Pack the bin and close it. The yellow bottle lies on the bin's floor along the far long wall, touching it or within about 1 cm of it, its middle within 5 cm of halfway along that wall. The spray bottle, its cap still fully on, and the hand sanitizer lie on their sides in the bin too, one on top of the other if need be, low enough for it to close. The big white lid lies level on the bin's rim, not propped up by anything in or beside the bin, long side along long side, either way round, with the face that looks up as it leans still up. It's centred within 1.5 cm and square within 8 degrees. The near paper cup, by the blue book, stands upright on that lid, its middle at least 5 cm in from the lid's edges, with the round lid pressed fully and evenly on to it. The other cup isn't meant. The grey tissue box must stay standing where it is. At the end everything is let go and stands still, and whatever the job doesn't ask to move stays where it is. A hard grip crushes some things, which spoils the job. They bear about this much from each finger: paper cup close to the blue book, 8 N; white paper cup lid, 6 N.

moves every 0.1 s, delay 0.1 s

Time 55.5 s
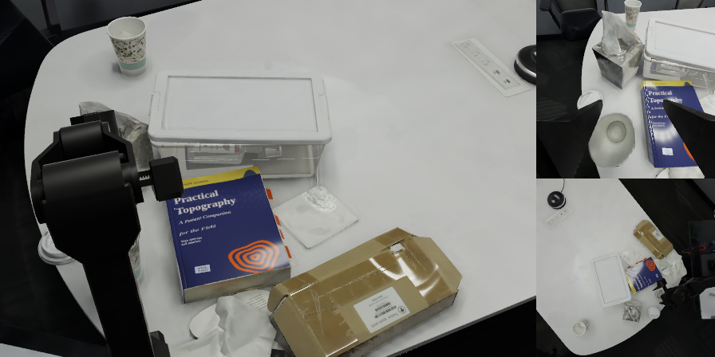C547 R443692417488571569597495522086

R502510455502495503500
R502510458501495503500
R502509462501496502500
R502508468501497501500
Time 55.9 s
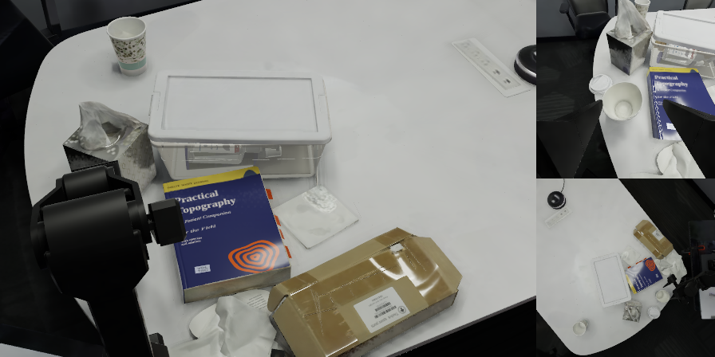C547 R444696397480568570596498529086

R502506474501497501500
R501505481
R501503489
R501501496
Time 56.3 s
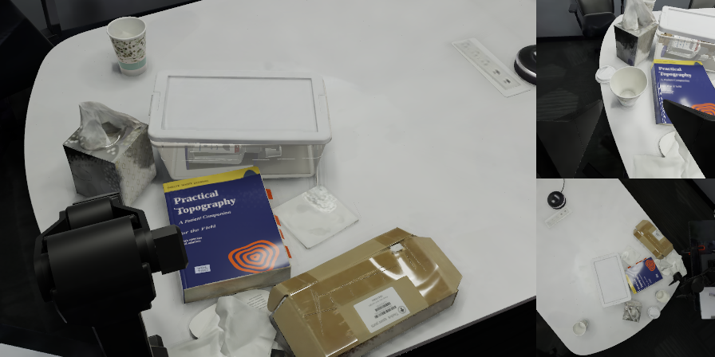C547 R444698388476567570594499533086

hold
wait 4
R500500501
R500499506
R501496514500501500500
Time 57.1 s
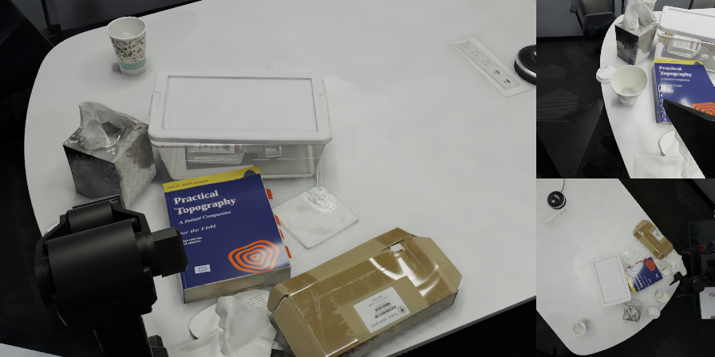C547 R444698387476567570594499533086

R502494522500503500500
R503493528500504500500
R506492534500504500500
R509491539500505500500
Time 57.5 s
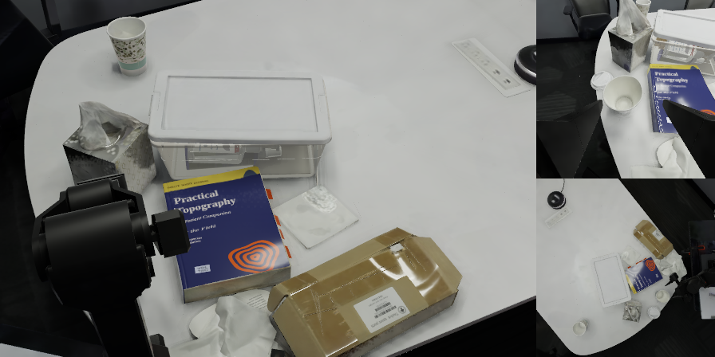C547 R446696397479567571596499529086

R512490544499506500500
R515490548499506500500
R520491551499506499500
R524491554499507499500
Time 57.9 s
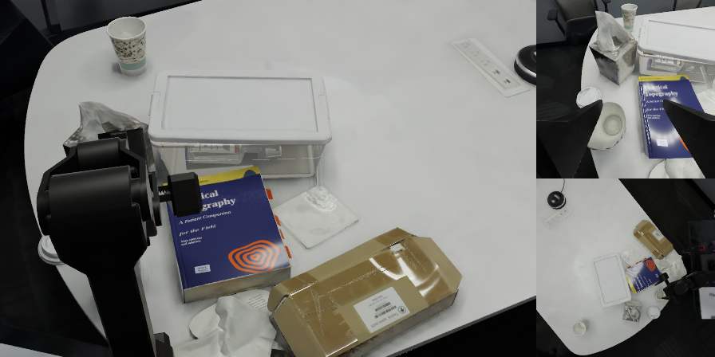C547 R450693412484568571598500522086

R528491555499507500500
R533492554500507500500
R539494553499508499500
R543495551499508499500
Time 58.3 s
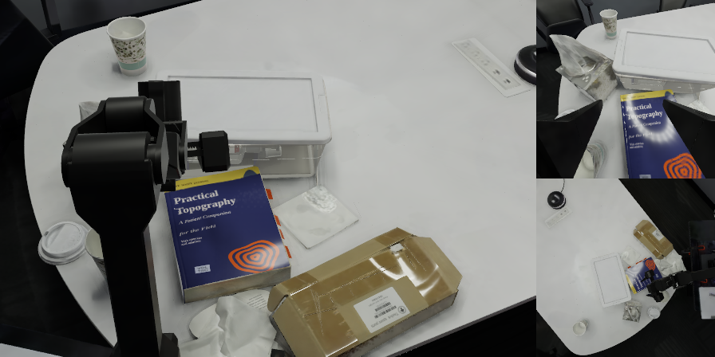C547 R463691436493570571599499511086

R546497548499508500500
R549499544499508500500
R552499541499508500500
R555499536500508500500
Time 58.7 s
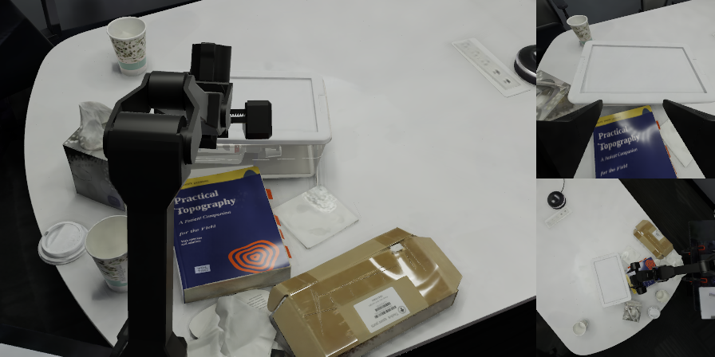C547 R479691453500571571600499501086

R555502530499507500500
R555503525499507500500
R552504520499506500500
R551504516500506500500
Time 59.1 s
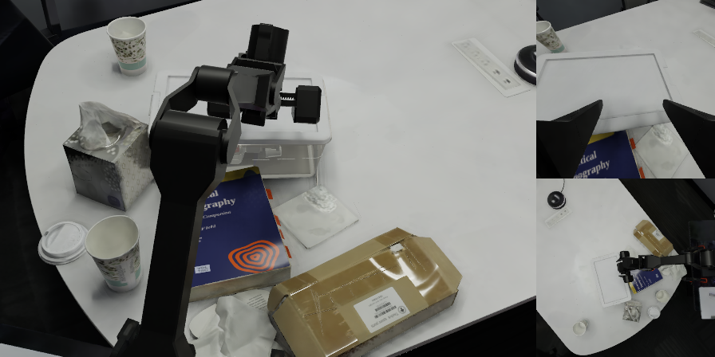C547 R503692466508572569599499489086

R547503512500506500500
R543503509500506500500
R538504505499505500500
R532503503499504500500
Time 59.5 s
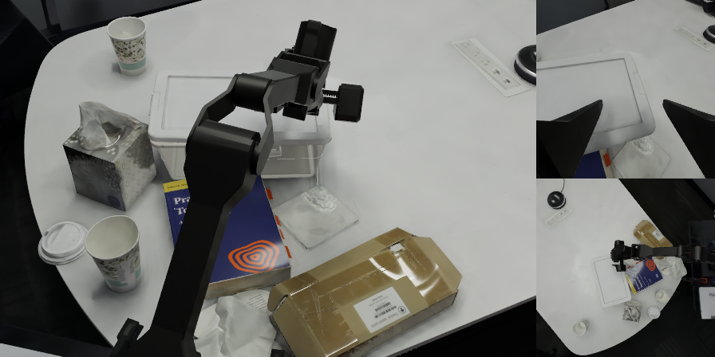C547 R522695470514573567598499481086

R525503502
R518503501500502500500
R510502500
R504501500
